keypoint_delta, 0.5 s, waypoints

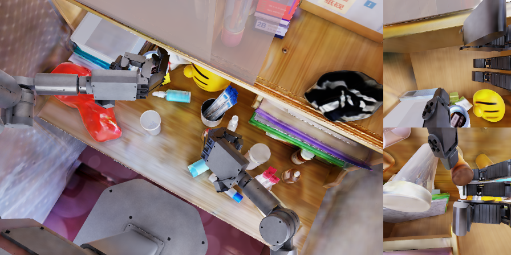R 122 990 197, 48 76 44, 45 22 -87, 24, tips -59 -74 130, -66 -109 132, -38 -116 123, -6 -90 64. L -144 787 396, 0 35 94, 96 -25 10, 70, tips -58 73 136, -71 149 129, -49 176 130, -11 105 33. Camera 1093, 0 97 26, 100 0 0

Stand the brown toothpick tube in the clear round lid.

R506508502498502497493502505t500500500i500500500m500500500r500500499 L500500500504499501496501500t500500500i500500500m500500500r500500500
